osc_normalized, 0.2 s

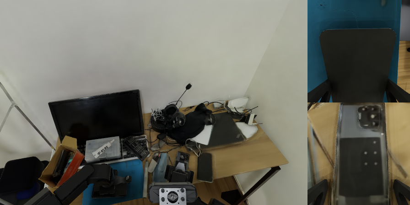R 363 -96 12, 52 -16 -84, -29 -96 0, 87. L 287 237 33, 1 -4 -100, -100 -5 -1, 70. Camera -24 31 946, 69 0 -72, -1 -100 -1

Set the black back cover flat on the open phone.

[-0.003, 0.004, -0.003, 0.001, 0.001, 0.000, -0.76, -0.002, 0.008, -0.006, 0.009, 0.002, -0.007, -0.15]
